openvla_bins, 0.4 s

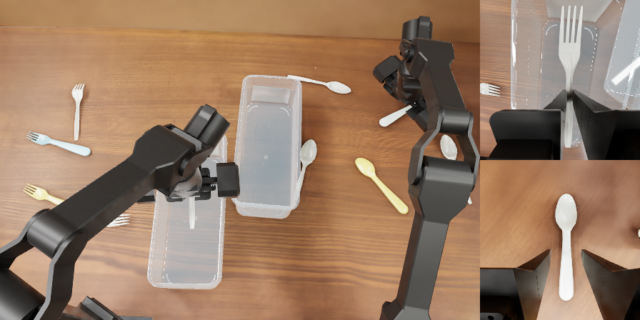R 397 -131 926, 32 24 91, 50 78 -38, 39. L -96 62 760, -2 28 96, 100 -6 4, 6. Camera 808, 1 -44 -90

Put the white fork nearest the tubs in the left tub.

128 130 132 128 128 128 112 128 130 132 124 128 129 0
